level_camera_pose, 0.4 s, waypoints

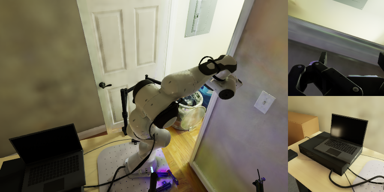R 529 538 941, 37 4 93, -25 -96 14, 84. Camera 1000, 0 65 76, 100 0 0
R632634485537504593475404514084

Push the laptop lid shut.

R596616519494501600452412497084
